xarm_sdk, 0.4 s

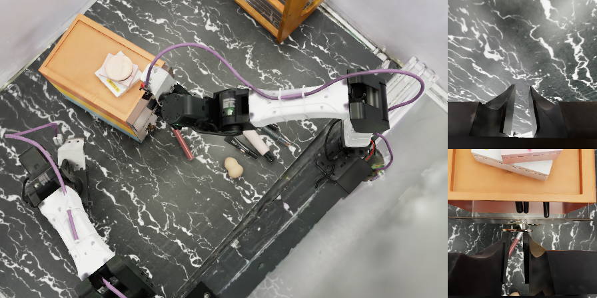R 373 -16 185, 80 19 -57, 24 -97 2, 20. L 368 271 90, 12 -10 -99, -65 -76 0, 20. Camera 46 119 1264, 14 -15 -98, -71 -70 0
right.set_servo_cartesian([372.8, -16.4, 184.9, 177.9, -55.3, 15.6])
right.set_gripper_position(186)
left.set_servo_cartesian([367.6, 271.3, 89.8, 179.9, -8.9, -40.2])
left.set_gripper_position(184)

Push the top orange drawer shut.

right.set_servo_cartesian([394.9, -9.0, 189.7, 179.3, -57.1, 14.4])
right.set_gripper_position(175)
left.set_servo_cartesian([367.7, 271.3, 89.7, 180.0, -8.9, -40.2])
left.set_gripper_position(179)
